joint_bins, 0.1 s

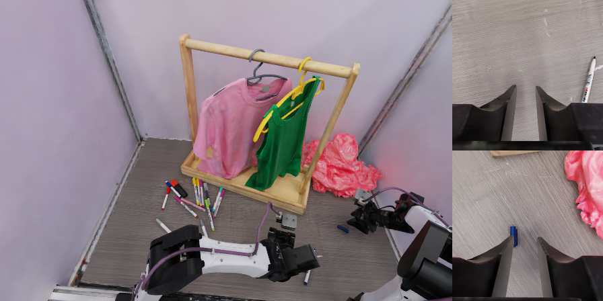R joints -34 97 60 -44 -50 -91, 327 -390 80, 51 58 -64, 83 -53 18, 32. L joints -77 113 79 -28 -44 -54, 199 -104 82, 75 -17 -64, -20 -98 3, 28. Camera -104 59 864, 68 4 -73, 7 -100 1

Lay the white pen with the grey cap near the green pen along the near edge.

128 128 128 128 128 128 92 130 125 124 128 128 127 80
